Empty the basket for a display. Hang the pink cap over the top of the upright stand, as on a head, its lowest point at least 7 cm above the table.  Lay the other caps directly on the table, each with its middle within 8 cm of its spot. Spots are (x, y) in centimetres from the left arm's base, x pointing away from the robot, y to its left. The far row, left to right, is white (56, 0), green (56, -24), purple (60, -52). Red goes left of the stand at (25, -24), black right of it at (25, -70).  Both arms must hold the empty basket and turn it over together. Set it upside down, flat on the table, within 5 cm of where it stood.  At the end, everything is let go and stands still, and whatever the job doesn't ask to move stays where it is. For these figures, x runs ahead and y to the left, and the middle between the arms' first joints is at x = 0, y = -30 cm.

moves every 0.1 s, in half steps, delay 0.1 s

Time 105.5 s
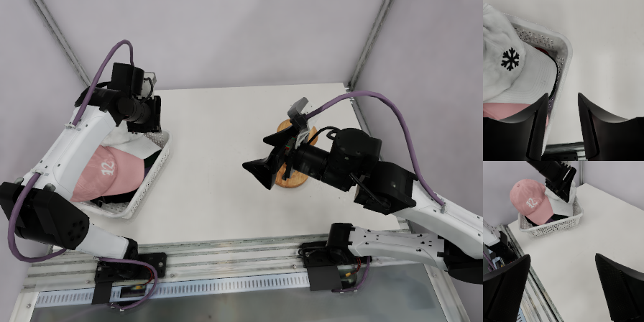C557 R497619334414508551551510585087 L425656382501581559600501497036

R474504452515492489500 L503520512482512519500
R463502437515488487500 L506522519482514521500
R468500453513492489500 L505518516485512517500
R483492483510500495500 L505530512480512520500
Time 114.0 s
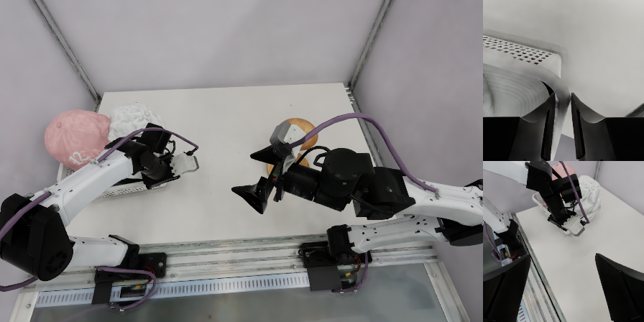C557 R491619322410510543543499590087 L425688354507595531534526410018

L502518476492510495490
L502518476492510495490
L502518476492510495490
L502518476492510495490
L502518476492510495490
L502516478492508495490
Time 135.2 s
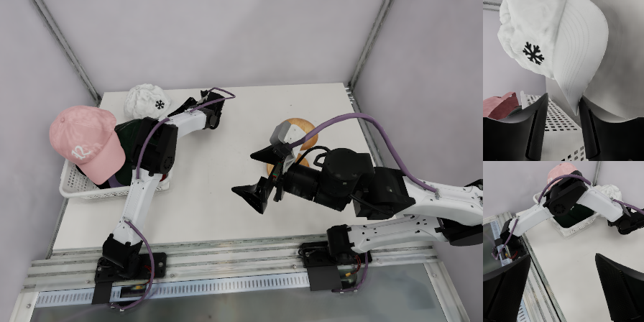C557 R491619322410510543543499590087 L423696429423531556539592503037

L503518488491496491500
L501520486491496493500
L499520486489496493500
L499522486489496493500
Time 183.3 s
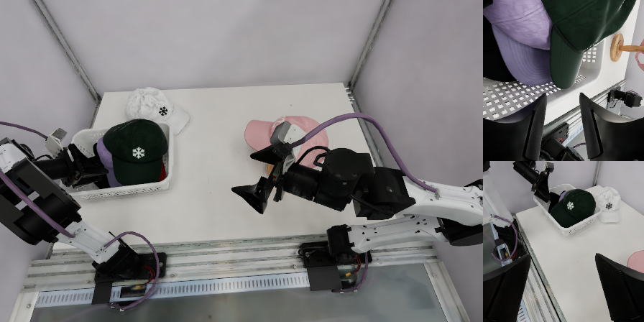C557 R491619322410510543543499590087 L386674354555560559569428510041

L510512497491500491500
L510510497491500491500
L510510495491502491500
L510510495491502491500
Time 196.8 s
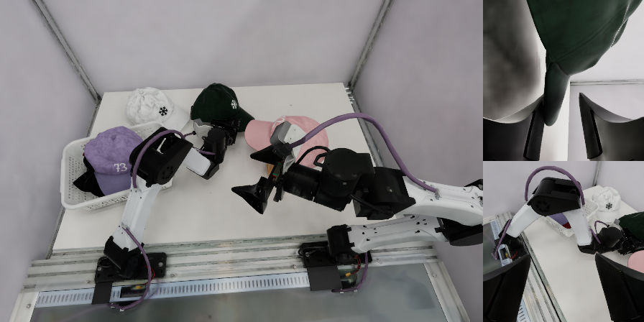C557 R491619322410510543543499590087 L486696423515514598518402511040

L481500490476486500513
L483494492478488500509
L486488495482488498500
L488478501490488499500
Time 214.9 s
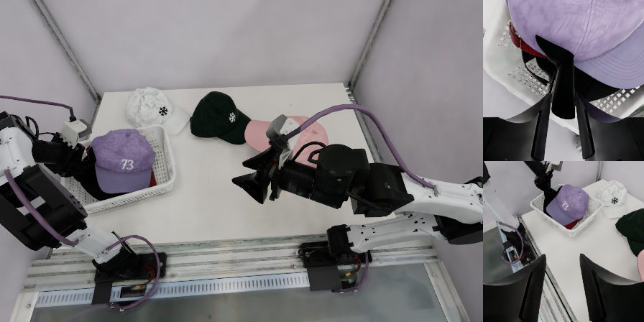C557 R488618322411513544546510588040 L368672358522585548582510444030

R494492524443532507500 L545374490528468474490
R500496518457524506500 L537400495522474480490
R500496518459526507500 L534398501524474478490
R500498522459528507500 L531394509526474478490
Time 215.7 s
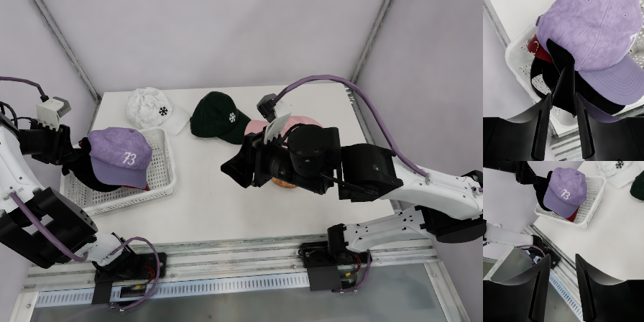C557 R483615325420528552559545567032 L373651357518575564594506466030

R500494524467528507500 L525376516537488485490
R502496526465530507500 L527374514537490485490
R502494526469530507500 L525382512535492485490
R502494528467532507500 L529374515537492487490
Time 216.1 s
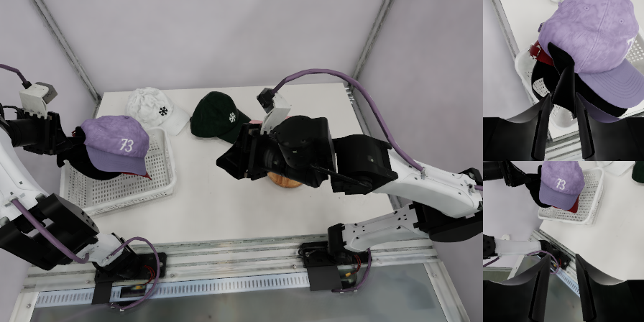C557 R481614328424533555563557552032 L374639359516568572596505474030

R504498528467532507500 L537374515535490485490
R504496528471530508500 L537380513533492487490
R504496528471532508500 L561388513525490490490
R506500527473530508500 L581400515517490491490
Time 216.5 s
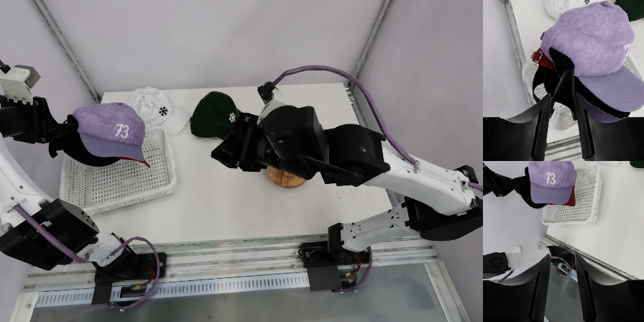C557 R479613330429539559565567535032 L376628360513560579598502482030

R505496531473532508500 L599406514509488493490
R510500527479526506500 L568422504508484497490
R510498527479528506500 L555426495508474497490
R508498527479528506500 L551430490508468497490
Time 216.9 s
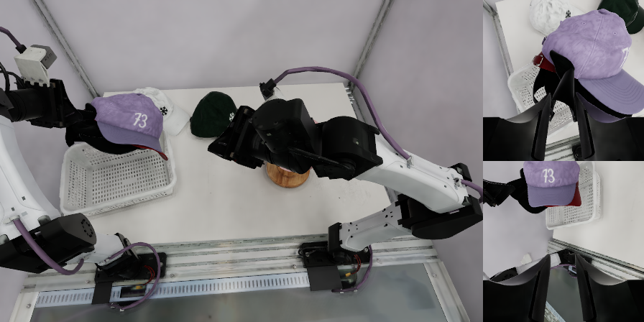C557 R478612333433543561565573520032 L391619363517560578598498480030

R505496531477532508500 L561420491510464499490
R508498529482528504500 L551420492514470499490
R509502531482530504500 L545424488517462493490
R511500533479532506500 L545432486517454489490
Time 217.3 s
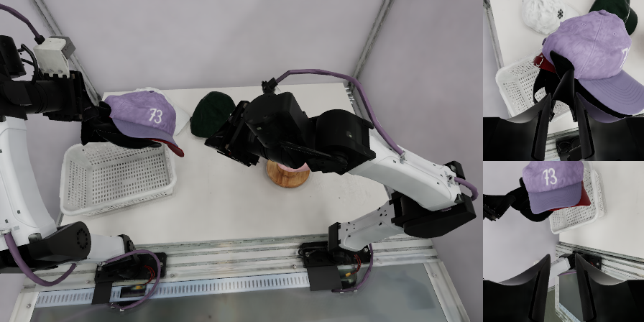C557 R476611335438547563563578504032 L403614362511563577599496489030

R511498537479534508500 L549434488517452487490
R511500539477536508500 L563438491517452483490
R511502539475538510500 L555444493518444481490
R513502537477536508500 L540452501517444483490
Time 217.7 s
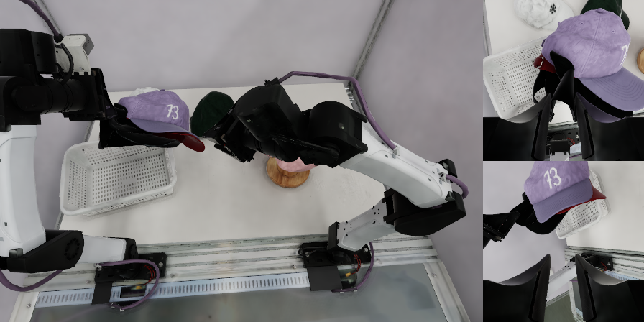C557 R475610339442550565558581490032 L416612359506565575600493498030

R515504537477538508500 L543466510517444485490
R517506538479538508500 L543472514519444488490
R517506538481538506500 L541470514523446490490
R517506532486530503500 L523462516527454490490
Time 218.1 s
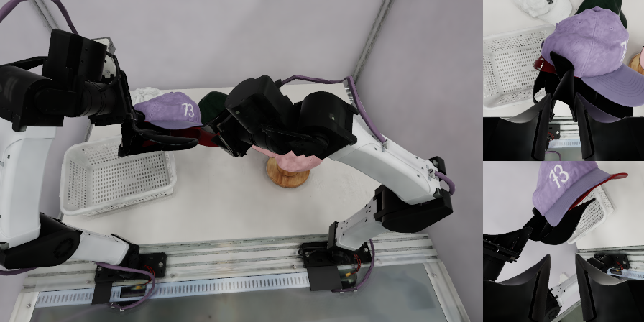C557 R474610343448554566550582473032 L428614356497568573599492511030

R518506530488528503500 L511454517533456489490
R520506528490526501500 L503448516537460491490
R522506526492524501500 L505444514539466491490
R520504526494522499500 L511446517539472491490
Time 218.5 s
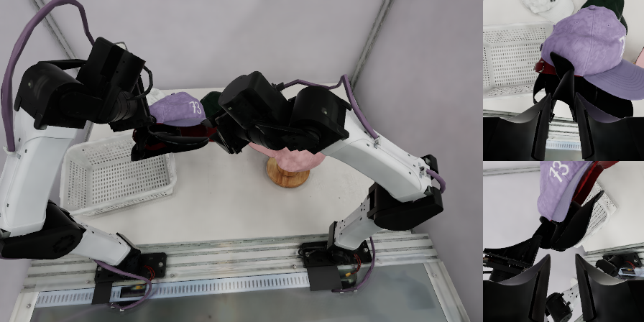C557 R474610345452557567544581462032 L435615355489567574597492521030

R520504524496520498500 L502448520537472491490
R518502522496518498500 L498448520535472493490
R518504522498518498500 L498452520531474495490
R520506522498516498500 L498454520531476495490
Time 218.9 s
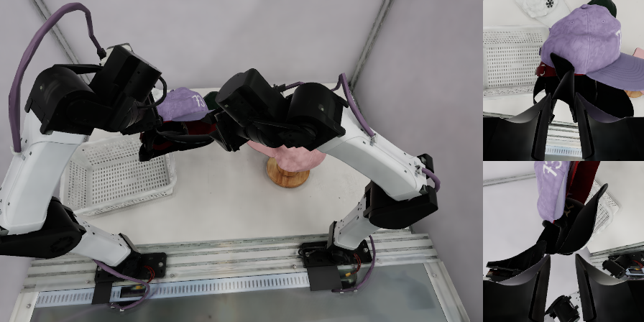C557 R474610347454558568540581457032 L439614354487563577596490524030

R520506522498516496500 L498452520531476493490
R520506520498516496500 L492450519531478493490
R519506518499514494500 L486450521531478493490
R519506516501512494500 L482450523529480494490
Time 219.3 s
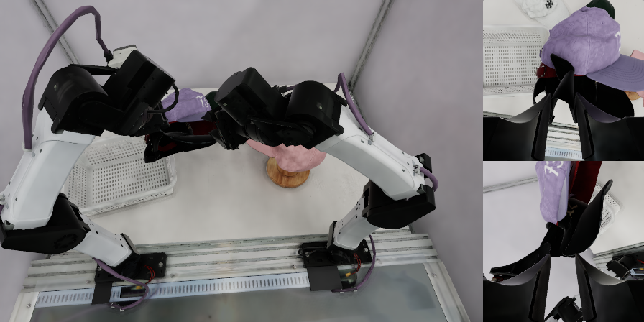C557 R474610348456559568537581454032 L442614354485561578596490527030

R519504514503510494500 L480450522529482494490
R519504514503508494500 L480452520527484494490
R519504514503508494500 L480452520526484496490
R519504514503508494500 L480454520526484496490
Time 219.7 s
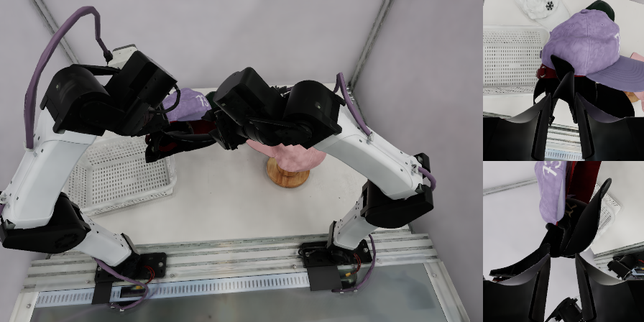C557 R474610348457559568536580453032 L442614354484560578595489528030

R519504514503508494500 L480454520526484496490
R519504514503508494500 L480454520525484494490
R519504514503508494500 L480454520525484494490
R517504511503506494500 L480454520525484494490
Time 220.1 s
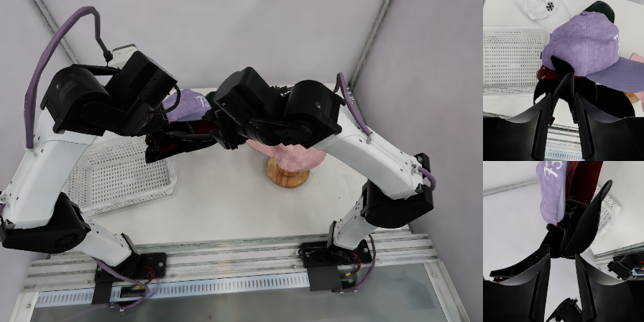C557 R475610349458559569536580453032 L442614354484560578595489528030

R513502507503504494500 L482454519525486494490
R508500503 L482454519524486496490
R506500501 L482454519524486496490
R504498500 L480454520525484494490
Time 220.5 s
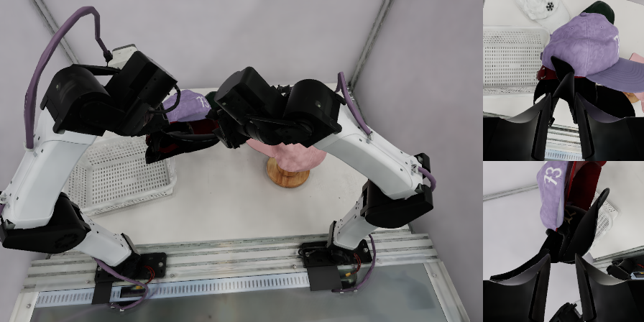C557 R476611350460560570537580453032 L442614354484560578595489528030

L480454520525484494490
L480454520524484496490
L482454519524486496490
L482454519524486496490
L480454518524484496490
L480454518524484496490
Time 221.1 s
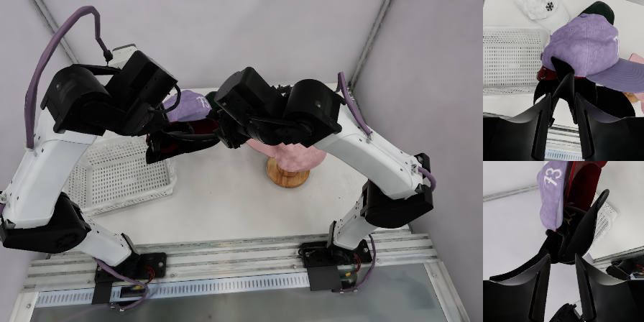C557 R477611350461560570537580453032 L442614354484560578595489528030

L480454518524486496490
L478456518524486496490
L476456518524486496490
L478456518524486496490
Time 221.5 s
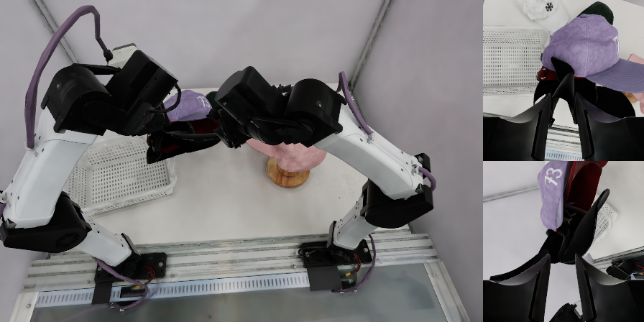C557 R477610350461560570537580453032 L442614354484560578595488528030

L478456518524486496490
R508502521496502500500 L479456516524486496490
R515504539490504497500 L478456518524486496490
R513506539490504497500 L478456518524486496490
R505512531488498497500 L478456518524486496490
R499522516486494497500 L478456518524486496490
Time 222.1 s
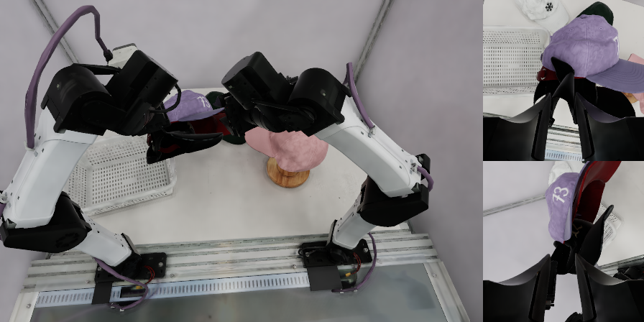C557 R481609357465560572534580450032 L442614354484560578595488528030

R497522514484492497500 L478456518524486496490
R499518516486494499500 L479458516524486496490
R494514505488492499500 L481458516522486496490
R488518499490490499500 L481458516522488496490
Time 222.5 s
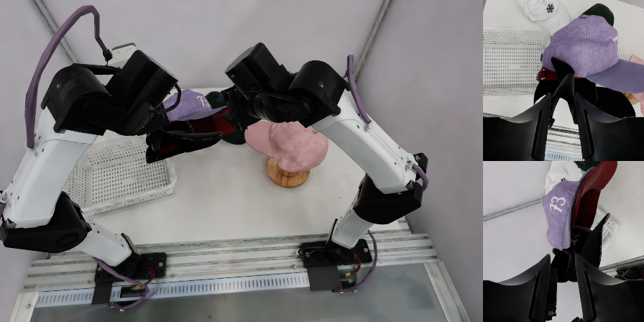C557 R482610361467563570534577447032 L442614354483559579595489529030

R482518498492490501500 L481458516522488496490
R482520502492492501500 L483460515522488496490
R479524506494494501500 L483460515522488496490
R477526508494494501500 L483460515522488496490
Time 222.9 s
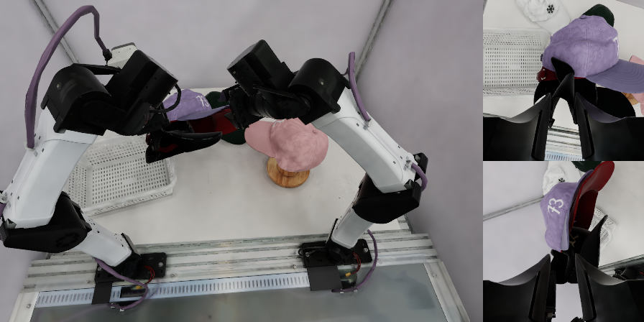C557 R483611362466564569535576446032 L442613354483559579595489529030

R475524506494494501500 L483460515522488496490
R476516502496494504500 L483460515520488496490
R476512500496494504500 L483460515521488494490
R478512498496492504500 L483460515521488494490
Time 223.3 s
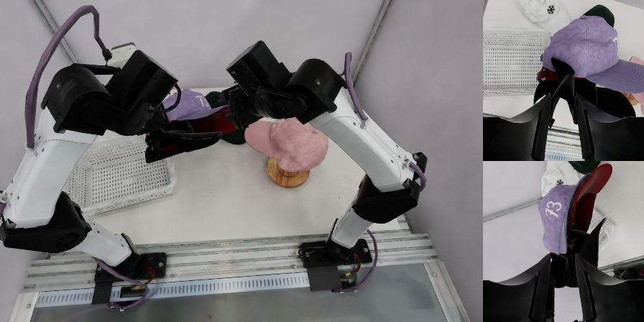C557 R482612363467565569536576446032 L442613355483559579595489529030

R478514498496492504500 L483460515520488496490
R478514498496494504500 L485460515520488496490
R480514498496494504500 L485460515520488496490
R480512498496494504500 L483462515520488496490
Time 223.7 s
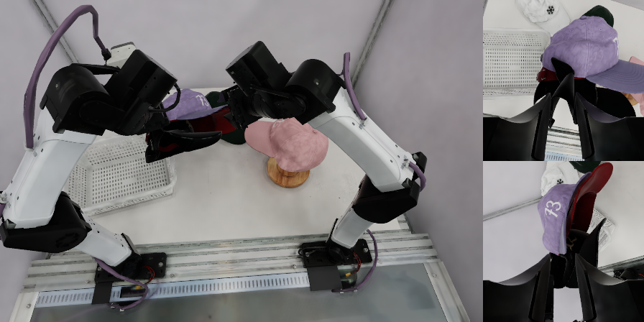C557 R482613363467565569536576446032 L442613355483558579595488529030

R480510498496494504500 L483464515520488496490
R482510498496494504500 L483466515520488496490
R482512496496494504500 L483466515520488496490
R482510496496494504500 L483466515520488496490
R482510496496494504500 L483466515520488496490
R482510496496494504500 L483466515520488496490
R482510496496494504500 L485468515518488498490
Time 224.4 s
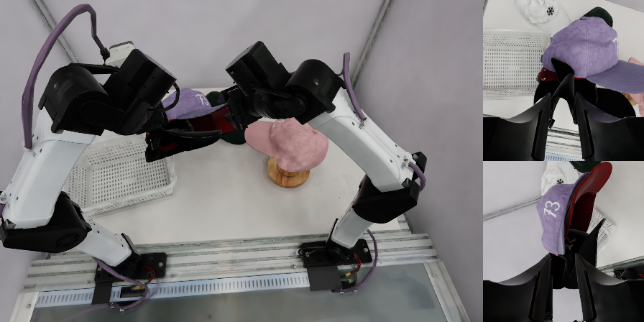C557 R482613363467565569536576446032 L441612355483558580595487529030

R482510496496494504500 L487472511516490497490
R484510499496496504500 L489480509510492499490
R488506499 L493484507508494499490
R492502499 L496486506506496499490
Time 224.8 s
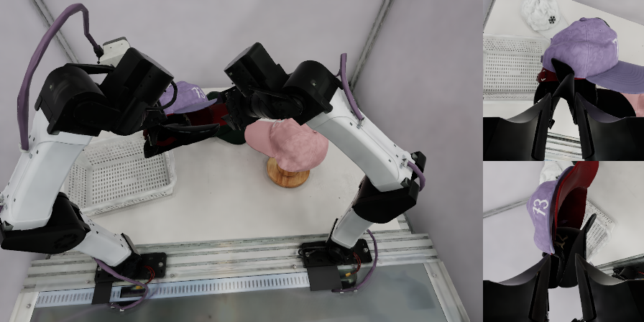C557 R480614362465565567537575446032 L440610356481554582594486531030

R494502501 L498486504506496499490
R496502502 L496486504506496499490
R496502502 L496486504506496499490
R496502502 L496486504506498499490
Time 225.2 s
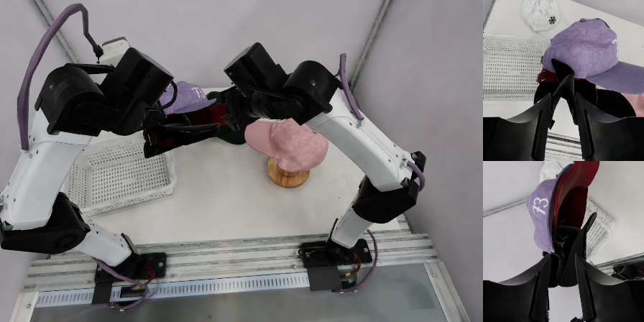C557 R480614362464565567537575446032 L440610356480554582594485532030

R496502502 L496486504506498499490
R496502502 L496488504506498499490
R496502502 L496488504506498499490
R496502502 L496488504
R496502502 L496490504
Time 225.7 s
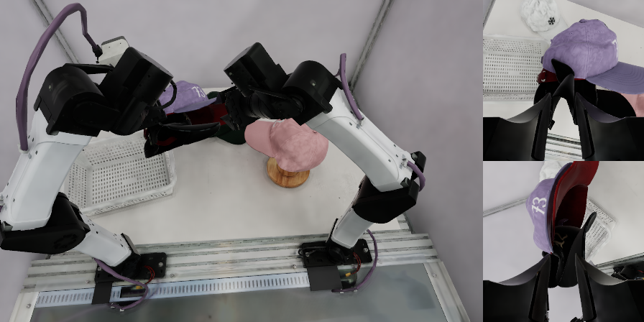C557 R480614362464565567537575446032 L440610356481553583593484532030

R498502502 L496492504
L496492504
L496492504
L496492504
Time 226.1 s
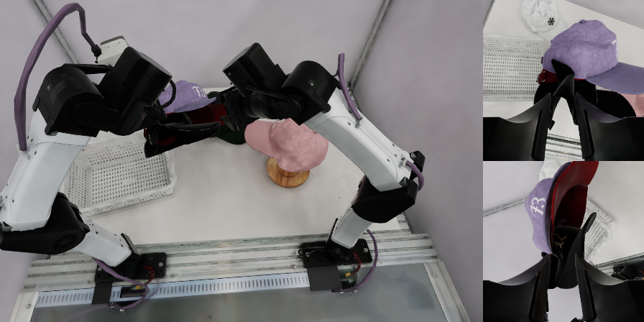C557 R480614362464566566537575445032 L440609356481553583593484532030

L496492504
R498504498500498498500 L500506496
R498510496500496496500 L503518488
R497514494503496494500 L504528482
R497514492503494492500 L506528482
R499508492503494494500 L503522490504494498490
